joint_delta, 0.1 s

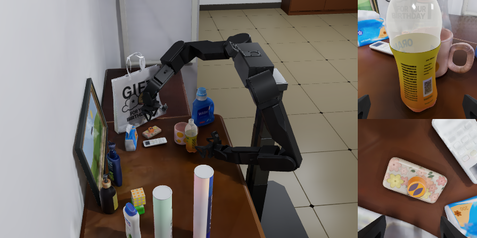R joints -69 36 99 -75 48 62 -32, 476 -260 120, 0 -1 -100, 49 87 -1, 55. L joints -23 -13 -31 96 -8 -14 13, 210 -24 89, 65 -74 -14, -75 -66 -1, 93. Camera 487 1509 1312, -8 -82 -56, -100 10 0

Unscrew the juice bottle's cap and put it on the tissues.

done
